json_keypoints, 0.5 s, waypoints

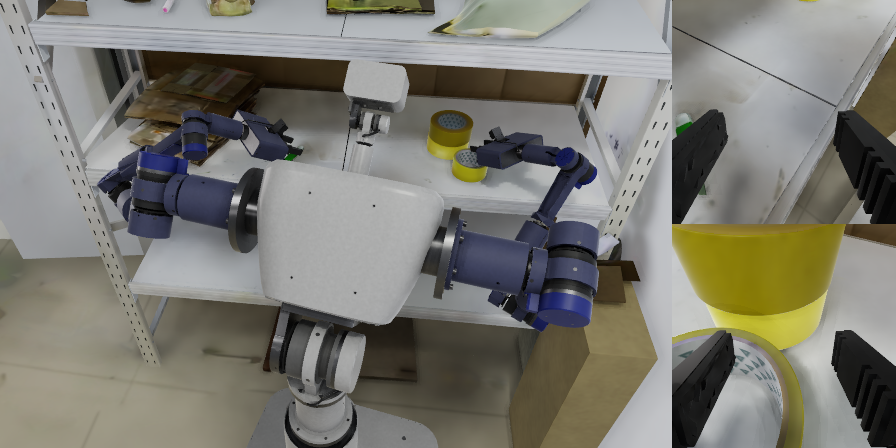R 735 -208 67, 59 69 -42, 76 -65 0, 43. L 508 250 126, 61 -57 -55, -70 -71 -4, 47. Base. Camera -603 -212 981, 69 22 -69, 30 -95 0
{"right": {"points": [664.5, -290.3, 117.9, 711.6, -187.5, 66.9, 759.1, -228.2, 67.2]}, "left": {"points": [434.6, 318.5, 191.6, 484.2, 226.2, 124.3, 531.2, 273.8, 126.9]}, "base": [0.0, 0.0, 0.000]}

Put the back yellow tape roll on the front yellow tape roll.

{"right": {"points": [666.8, -289.5, 100.8, 729.7, -200.7, 49.1, 744.8, -213.7, 49.1]}, "left": {"points": [434.6, 318.5, 191.6, 484.4, 226.3, 124.4, 531.2, 273.7, 127.0]}}
